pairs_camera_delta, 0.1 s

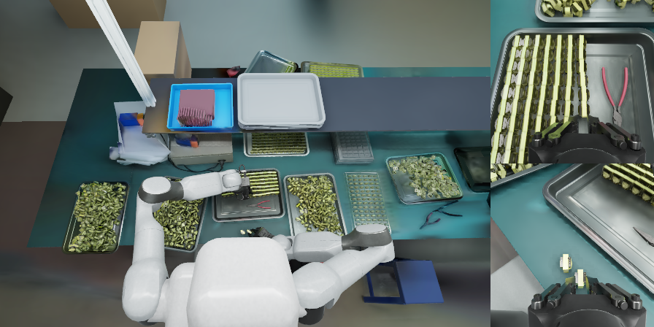R 23 359 1287, -40 5 91, 63 -71 32, 18. L 40 175 1361, 40 32 86, 10 91 -39, 15. Camera 1339, 2 -40 -92

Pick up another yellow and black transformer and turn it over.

R: rotation rx=+0.0 ry=+0.1 rz=+0.0 grip=+13 | L: position x=+0 y=+0 z=+0 rotation rx=+0.0 ry=-0.1 rz=+0.0 grip=-12
